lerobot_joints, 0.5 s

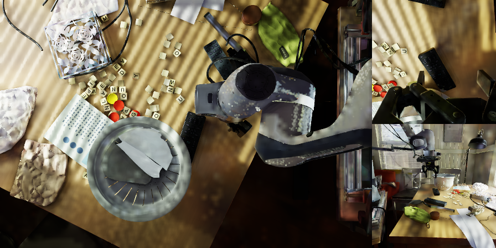R joints 9 -5 -8 -152 13 155 -55, 451 22 168, 12 11 -99, -71 70 -1, 83. Camera 533 94 1313, 0 -4 -100, -100 -1 0
{"j1.pos": 9.3, "j2.pos": -4.5, "j3.pos": -8.0, "j4.pos": -152.3, "j5.pos": 12.9, "j6.pos": 155.2, "j7.pos": -55.2, "grip.pos": 94}

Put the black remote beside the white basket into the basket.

{"j1.pos": 8.3, "j2.pos": 12.0, "j3.pos": -6.3, "j4.pos": -142.2, "j5.pos": 40.2, "j6.pos": 157.8, "j7.pos": -95.6, "grip.pos": 87}
